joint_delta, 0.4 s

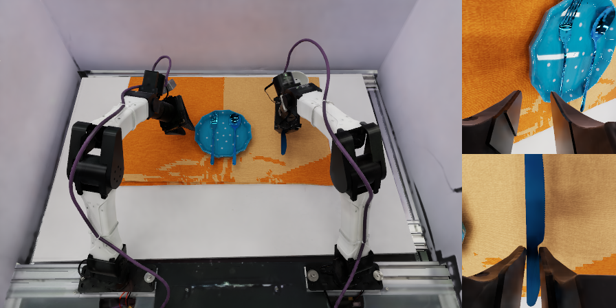R joints 19 120 97 -44 11 21, 448 -174 81, 42 -5 -91, -8 -100 2, 14. L joints -11 120 89 -30 22 -26, 455 139 76, 38 -45 -81, 6 -86 51, 33. Camera -168 11 964, 51 -1 -86, -1 -100 1

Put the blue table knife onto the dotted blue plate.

R579521613432492583486 L500500500500500500499
